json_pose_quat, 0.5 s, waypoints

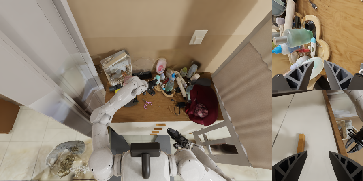R 224 -213 -71, 66 75 -3, 11 -6 99, 43. L 519 -99 101, 35 -52 -78, -38 68 -63, 31. Camera 48 26 1031, 43 2 -90, 0 -100 -2
{"right": {"position": [0.224, -0.213, -0.071], "rotation": [0.204, 0.295, 0.653, 0.667], "gripper": 0.043}, "left": {"position": [0.519, -0.099, 0.101], "rotation": [0.109, -0.245, 0.910, -0.316], "gripper": 0.031}}

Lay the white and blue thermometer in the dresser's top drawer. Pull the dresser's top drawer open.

{"right": {"position": [0.216, -0.202, -0.122], "rotation": [0.242, 0.243, 0.663, 0.665], "gripper": 0.042}, "left": {"position": [0.541, -0.147, 0.078], "rotation": [0.119, -0.174, 0.940, -0.268], "gripper": 0.030}}
